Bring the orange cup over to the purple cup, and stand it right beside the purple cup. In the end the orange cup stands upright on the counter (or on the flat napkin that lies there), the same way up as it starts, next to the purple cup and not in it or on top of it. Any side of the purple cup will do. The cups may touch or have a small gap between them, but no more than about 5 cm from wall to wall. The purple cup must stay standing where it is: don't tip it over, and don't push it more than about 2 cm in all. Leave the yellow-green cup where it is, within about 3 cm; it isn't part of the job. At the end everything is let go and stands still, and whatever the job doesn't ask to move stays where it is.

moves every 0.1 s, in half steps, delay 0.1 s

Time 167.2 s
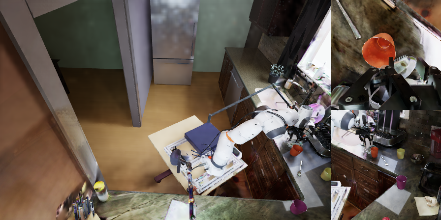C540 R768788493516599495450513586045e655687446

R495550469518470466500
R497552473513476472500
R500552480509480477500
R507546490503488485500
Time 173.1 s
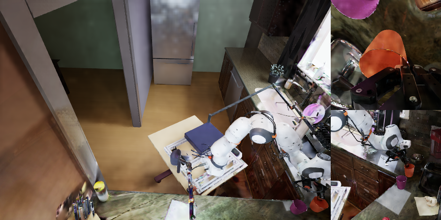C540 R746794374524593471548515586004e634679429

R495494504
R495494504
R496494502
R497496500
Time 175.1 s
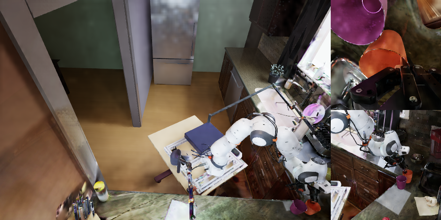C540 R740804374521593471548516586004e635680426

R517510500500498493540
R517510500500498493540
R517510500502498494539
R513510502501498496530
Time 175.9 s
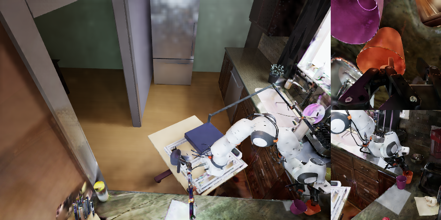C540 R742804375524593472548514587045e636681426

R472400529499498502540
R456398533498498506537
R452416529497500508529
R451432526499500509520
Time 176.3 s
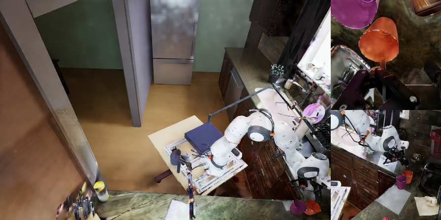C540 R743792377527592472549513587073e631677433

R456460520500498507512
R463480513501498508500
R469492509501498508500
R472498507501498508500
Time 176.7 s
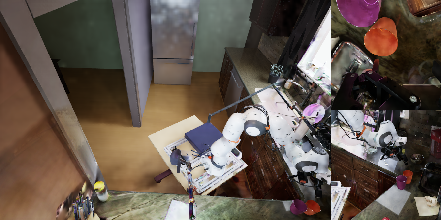C540 R740786379526592471549514586089e627674439

R477498508501498508500
R477496508501498508500
R481494506
R488494503
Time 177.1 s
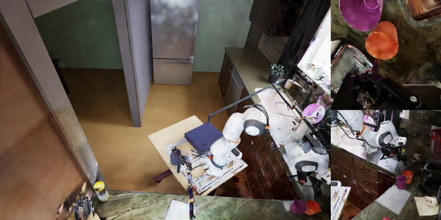C540 R738786380524593472548514587089e627674439

R492496501
hold
hold
hold
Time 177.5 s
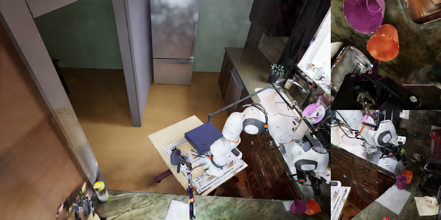C540 R737785380523593471547515587089e626673441

hold
R504500501
R504500501
R504500501
R504500501
R504500501
R504500501
R504500501
R504500501
R503500500
R504500498
R504500498
R504500498
R504500498
R504500498
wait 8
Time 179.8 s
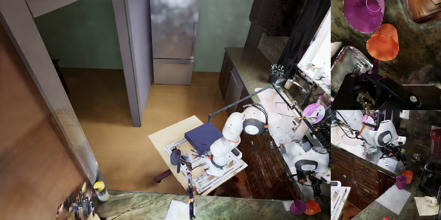C540 R737785380523593472547515587089e626673440

done
